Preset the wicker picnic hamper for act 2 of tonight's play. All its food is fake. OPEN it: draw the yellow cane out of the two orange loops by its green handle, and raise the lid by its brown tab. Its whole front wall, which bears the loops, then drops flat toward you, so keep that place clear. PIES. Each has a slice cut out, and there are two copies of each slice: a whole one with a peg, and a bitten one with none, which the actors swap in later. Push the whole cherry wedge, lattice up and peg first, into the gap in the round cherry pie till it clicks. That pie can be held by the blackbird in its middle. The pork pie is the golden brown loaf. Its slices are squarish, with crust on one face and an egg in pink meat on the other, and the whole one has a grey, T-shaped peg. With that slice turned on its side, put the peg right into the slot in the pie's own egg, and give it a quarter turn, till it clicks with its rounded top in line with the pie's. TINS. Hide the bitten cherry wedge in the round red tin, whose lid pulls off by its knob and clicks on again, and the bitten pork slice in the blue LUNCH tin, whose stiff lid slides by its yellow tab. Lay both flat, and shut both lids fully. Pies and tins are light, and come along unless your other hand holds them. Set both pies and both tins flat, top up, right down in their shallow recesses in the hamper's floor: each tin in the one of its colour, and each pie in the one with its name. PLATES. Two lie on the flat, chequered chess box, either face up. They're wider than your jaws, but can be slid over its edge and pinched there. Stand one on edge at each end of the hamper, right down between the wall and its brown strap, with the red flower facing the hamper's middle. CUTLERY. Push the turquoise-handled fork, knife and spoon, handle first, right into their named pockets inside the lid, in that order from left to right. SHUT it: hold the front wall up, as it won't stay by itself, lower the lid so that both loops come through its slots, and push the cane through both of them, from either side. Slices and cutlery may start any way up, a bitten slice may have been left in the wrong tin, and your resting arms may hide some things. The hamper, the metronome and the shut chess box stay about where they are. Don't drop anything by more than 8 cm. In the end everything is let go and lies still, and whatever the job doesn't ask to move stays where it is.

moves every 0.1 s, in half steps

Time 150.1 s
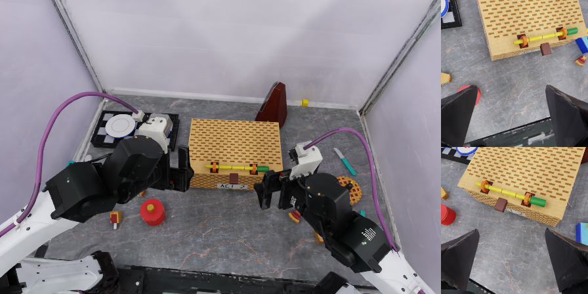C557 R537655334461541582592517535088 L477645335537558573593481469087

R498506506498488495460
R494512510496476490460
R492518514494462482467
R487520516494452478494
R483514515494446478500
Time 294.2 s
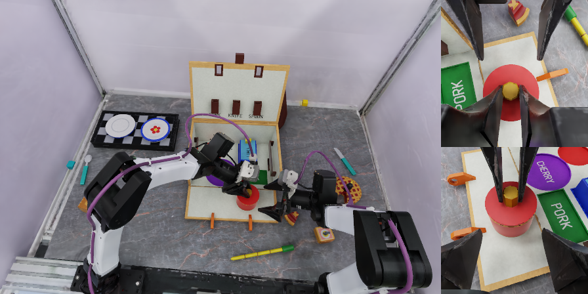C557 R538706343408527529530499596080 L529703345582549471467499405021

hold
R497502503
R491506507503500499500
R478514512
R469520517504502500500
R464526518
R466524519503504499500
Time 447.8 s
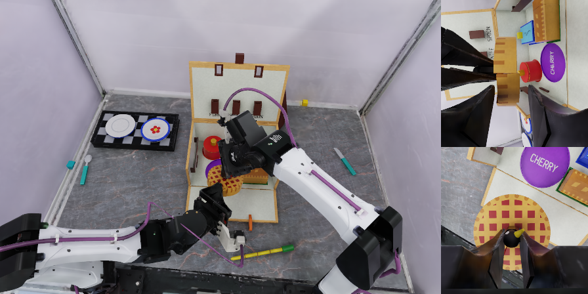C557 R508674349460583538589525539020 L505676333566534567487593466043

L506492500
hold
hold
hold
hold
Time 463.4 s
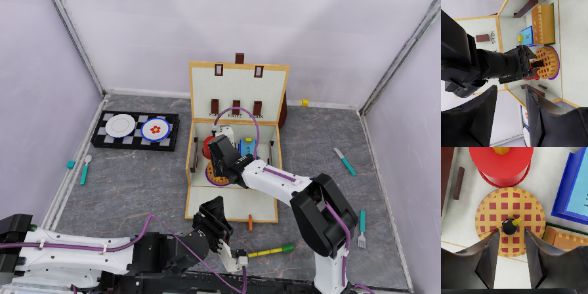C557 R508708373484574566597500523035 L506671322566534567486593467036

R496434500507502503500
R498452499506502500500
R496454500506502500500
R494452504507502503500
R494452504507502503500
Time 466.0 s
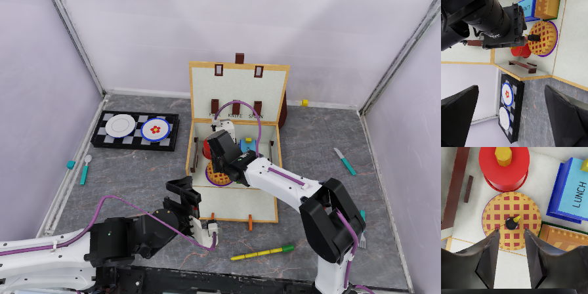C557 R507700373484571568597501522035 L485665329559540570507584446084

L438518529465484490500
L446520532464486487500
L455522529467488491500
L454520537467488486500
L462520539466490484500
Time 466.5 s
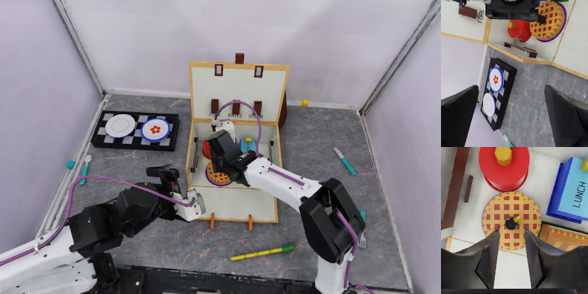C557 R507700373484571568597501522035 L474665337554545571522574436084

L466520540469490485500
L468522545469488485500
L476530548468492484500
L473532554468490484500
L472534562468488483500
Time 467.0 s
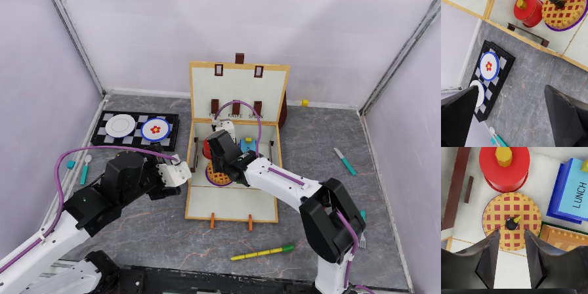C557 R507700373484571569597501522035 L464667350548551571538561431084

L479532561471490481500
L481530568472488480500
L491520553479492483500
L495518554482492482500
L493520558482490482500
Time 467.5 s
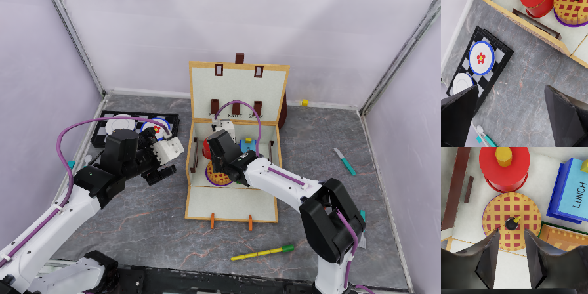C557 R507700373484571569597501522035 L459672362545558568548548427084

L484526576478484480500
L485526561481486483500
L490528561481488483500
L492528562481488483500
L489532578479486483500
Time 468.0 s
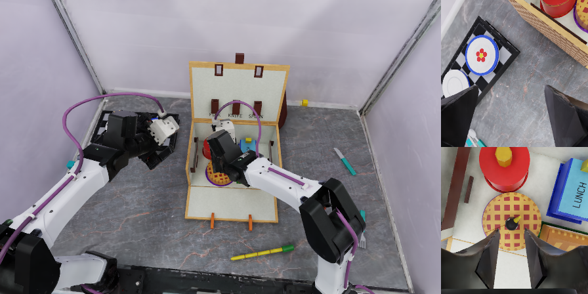C557 R507700373484571569597501522035 L455676376542563566559537428084

L491530559482488486500
L492536555480488485500
L494534556481488483500
L491540574477486482500
L491540553480488485500
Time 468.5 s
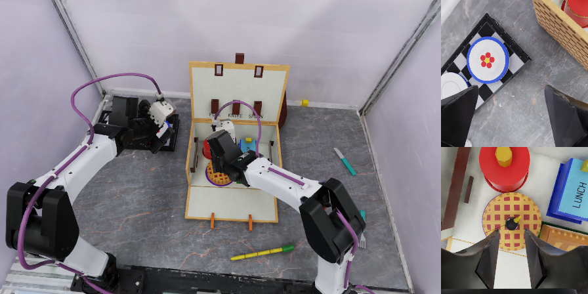C557 R507700373484571569597501522035 L453681389540566564566528430084

L493544549478488485500
L497544549478488485500
L496546568476486484500
L494546545477488488500
L493554538473488487500
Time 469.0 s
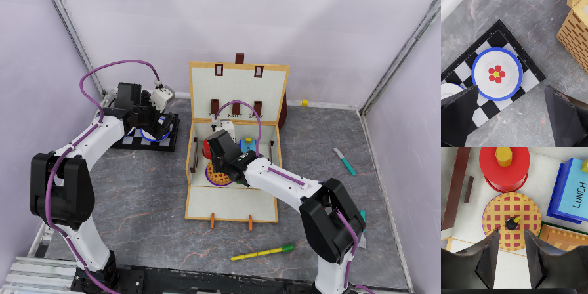C557 R507700373484571569597501522035 L451687404539568562573518434084

L495554539471488486500
L494554556471488486500
L492562562471486486500
L493566549471488486500
L495558533475490487500
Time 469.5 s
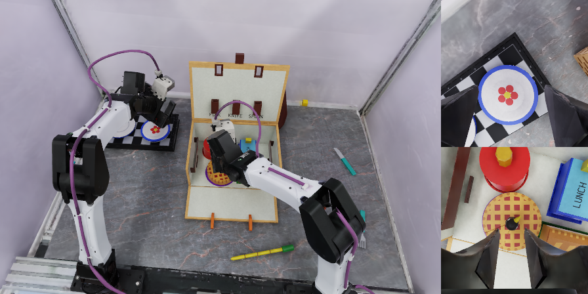C557 R507700373484571569597501522035 L451693419538571559578510438084

L496548524477492488500
L497542518480494490500
L498538516480494490500
L498538506482496492500
L497544497482496492500
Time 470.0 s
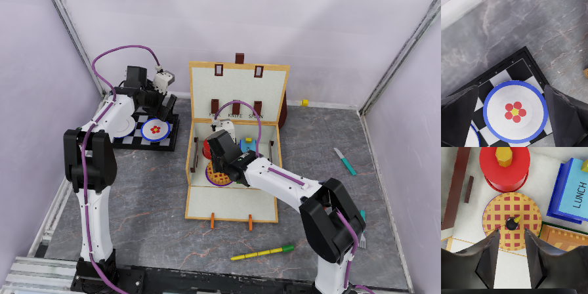C557 R507700373484571569597501522035 L451696427538571559580506441084

L496546490483496493500
L496546488483498493500
L496544490485498494500
L496544490485498494500
L496544490487498495500
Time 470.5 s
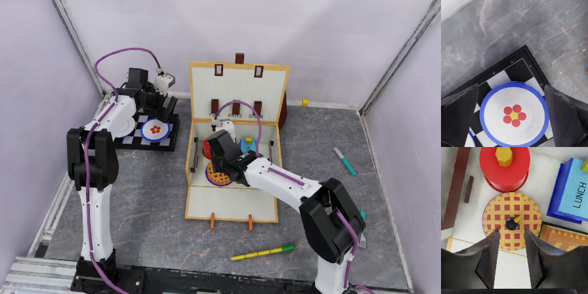C557 R507700373484571569597501522035 L451700427538573557581504441084

L496540490490498494500
L496536490490498494500
L496532490490498494500
L496534488490498494500
L497536486489498495500
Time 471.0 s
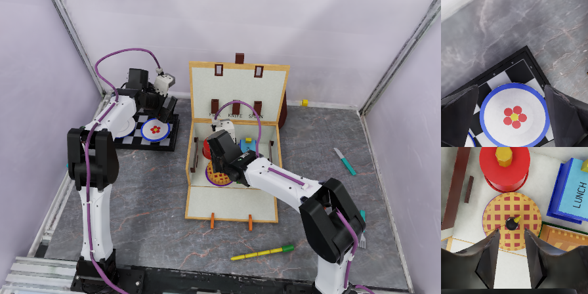C557 R507700373484571569597501522035 L451700427538573557581504441084

L497536486489498495500
L497536486489500495500
L497532486489500495500
L500520489493500497500
L501506492
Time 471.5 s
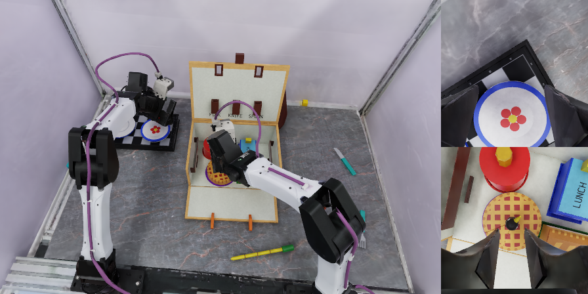C557 R507700373484571569597501522035 L450705426539574554581499442084

L502498494
L503494497
L503492499
L501494498
L501494498
L501494498
L503494499
L501494498
L501494498
L500494500
L501500503
L500506504
L500514504504500502500
L500524506
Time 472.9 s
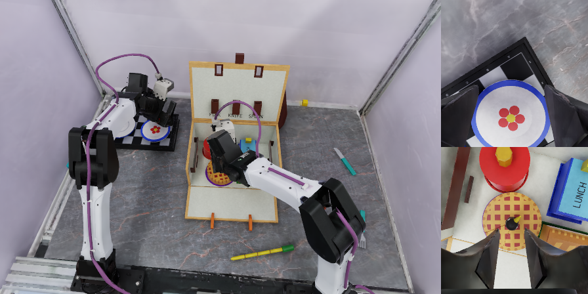C557 R507700373484571569597501522035 L450707425540575553581498442084

L498528506
L496522509506500500500
L494520504
L494518500501500503500
L491516490498500504500
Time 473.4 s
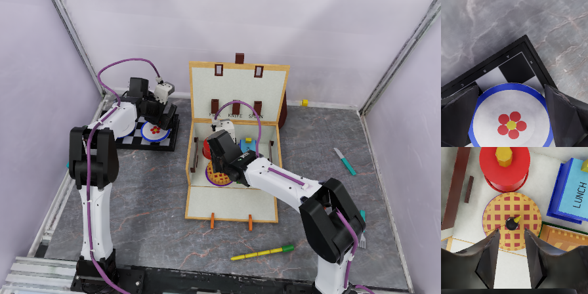C557 R507700373484571569597501522035 L450710425540574554581499442084

L486518481493500506500
L478518469488500508500
L470520457483500510500
L464520446479500513500
L457520437476500516500
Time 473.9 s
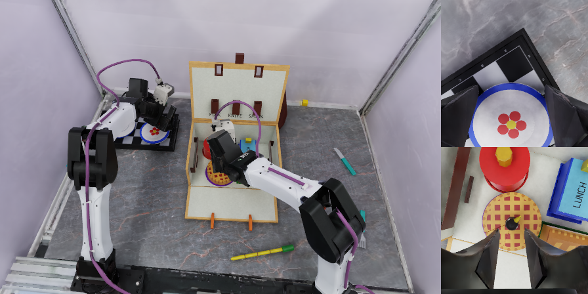C557 R507700373484571569597501522035 L449710423540576552581498441084

L454518440476498516500
L454516444478498517500
L457514452481496514500
L463510459484496513500
L466506467486496512500
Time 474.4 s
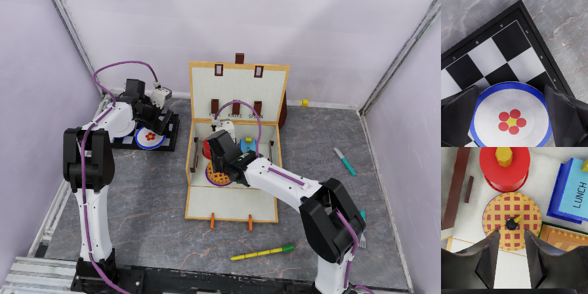C557 R507700373484571569597501522035 L446710417537580547581497441084

L470502473489496511500
L472496478492498510500
L474490480492498510500
L478478486494498508500
L482464492497498507500
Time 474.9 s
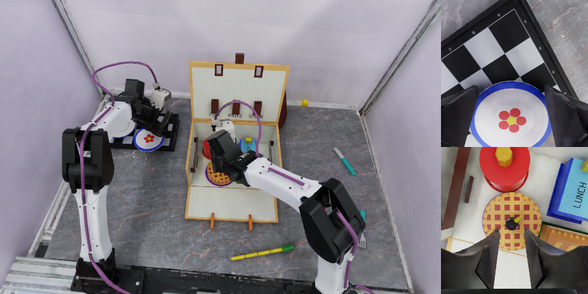C557 R507700373484571569597501522035 L445710414536583543581496441084

L487452499500498506500
L491440507504498506500
L490444513507498505500
L490452513508498506500
L491462511507498505500
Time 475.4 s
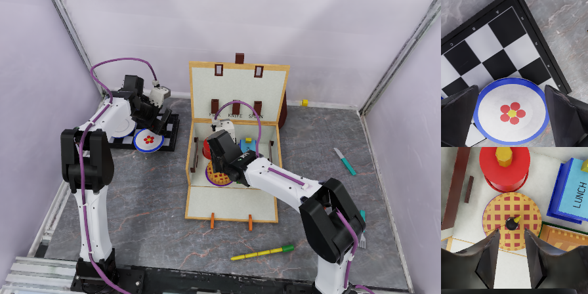C557 R507700373484571569597501522035 L445706413535584541581495441084

L491466511507498505500
L491464516508498506500
L490466518510498506500
L491470516509500504500
L494480508506500502500
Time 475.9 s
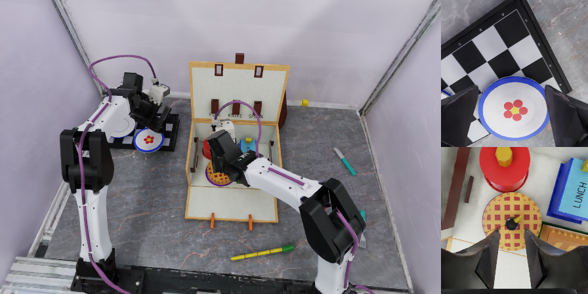C557 R507700373484571569597501522035 L444704414534584543581497442084

L498486506
L497490503
L497496501
hold
hold
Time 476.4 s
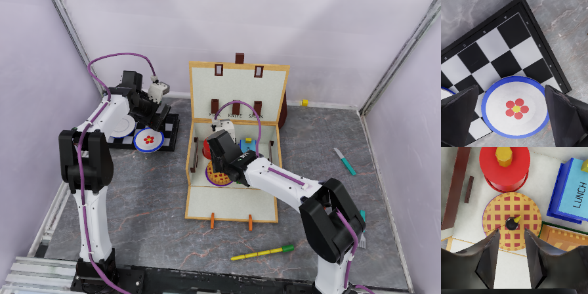C557 R507700373484571569597501522035 L444702415533583544581498442084

hold
L497486497512508503460
L494472493522514505460
L494458489534522506460
L493452491543526505485
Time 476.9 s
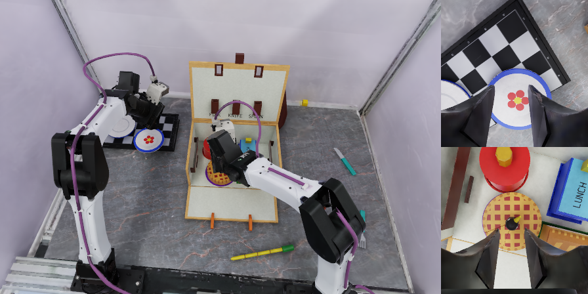C557 R507700373484571569597501522035 L443697412534580549577506437038

L494460493547530507490
L498470490545532506500
L502480490543532505500
L505484489542532504500
L505484487542532502500
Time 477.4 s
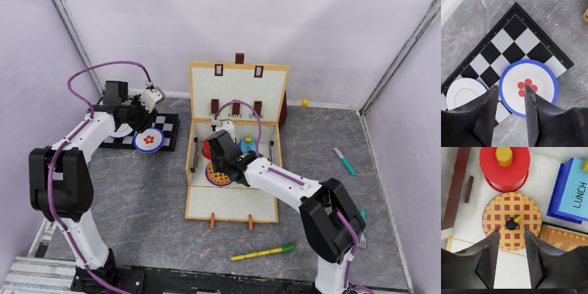C557 R507700373484571569597501522035 L441690407538570561567524430033

L504486484542534502500
L505488483544534503500
L505490483544534503500
L508496482543536505500
L508498482543536505500
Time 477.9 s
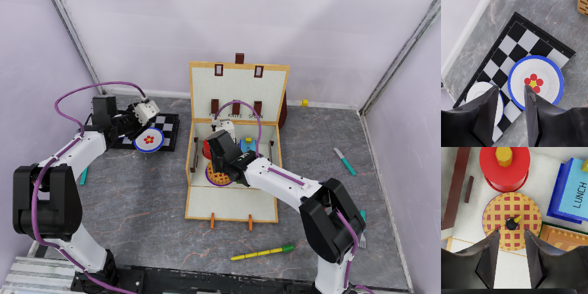C557 R507700373484571569597501522035 L439686402546557569554544428033

L508502480543536505500
L509504478543536505500
L510508476545536506500
L511510474545536506500
L510514472545538506500
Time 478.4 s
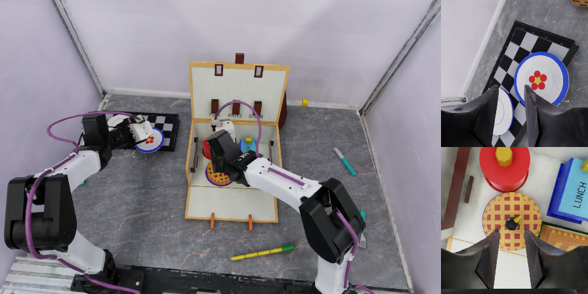C557 R507700373484571569597501522035 L437687396556541572538564433033

L510514470545538506500
L509516467547538507500
L513522464547538507500
L513530462545538506500
L512540462543538507500
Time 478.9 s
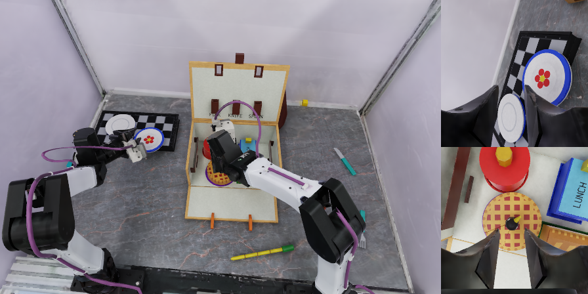C557 R507700373484571569597501522035 L435688392566526570523582448033

L511556457540538508500
L511560453538538507500
L513564449538538507500
L513564447538538507500
L513570447534536506500
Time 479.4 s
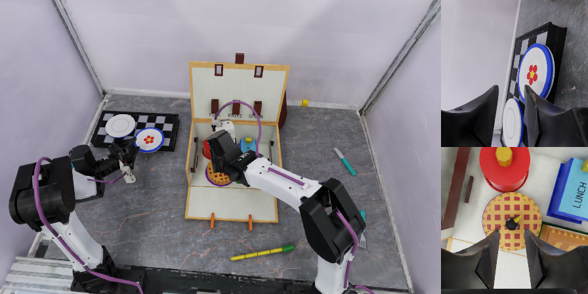C557 R507700373484571569597501522035 L433697387576515563511593465033

L513570449526532504500
L514560452519526501500
L516554457513522501500
L518552462507520499500
L517556464502516496500
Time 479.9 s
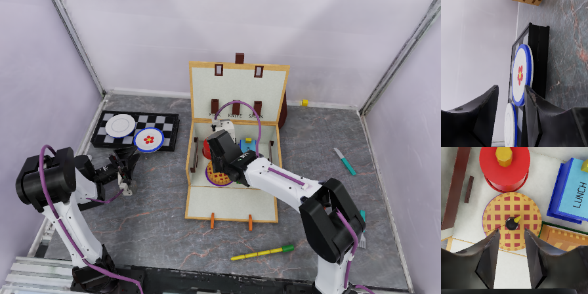C557 R507700373484571569597501522035 L433704384582510556504597477033

L520550474498514495500
L523540481496510494500
L524530488495510496500
L524526490493508495500
L525530493490508494500
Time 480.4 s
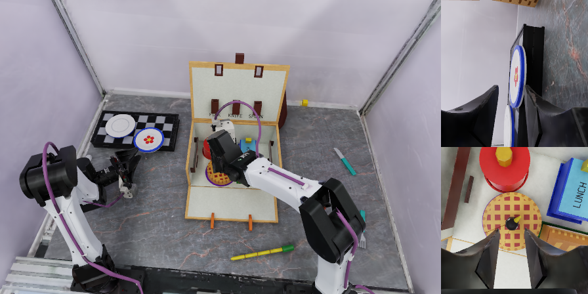C557 R507700373484571569597501522035 L433706384583508555503598482033

L529532493488508493500
L529536493486508492500
L524536490484506491500
L518538488483504493500
L517538485483504493500
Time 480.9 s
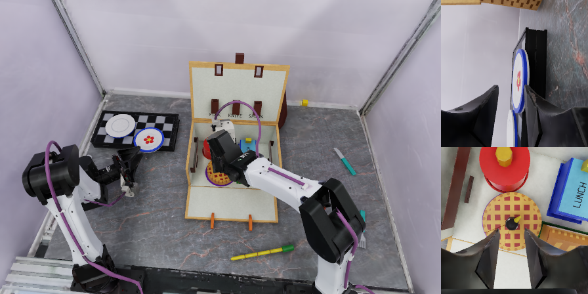C557 R507700373484571569597501522035 L434706385584507553502599483033

L517538485483504493500
L517538485483504493500
L514534486483502493500
L509524489487502495500
L506512492493500497500
